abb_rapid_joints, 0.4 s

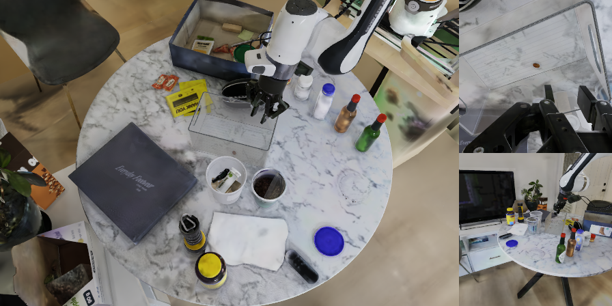R joints -1 31 -3 -110 12 161 -21, 699 -51 176, 31 2 -95, -11 99 -2, 33. Camera 1135 309 1049, -30 -34 -89, -74 67 0
MoveAbsJ [-1.1,31.3,-3.1,-110.2,11.6,161.4,-20.9], vmax, fine, tool0;
g_MoveTo 32.8;

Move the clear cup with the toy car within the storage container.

MoveAbsJ [8.8,49.6,-13.4,-81.4,13.1,155.9,8.4], vmax, fine, tool0;
g_MoveTo 32.4;
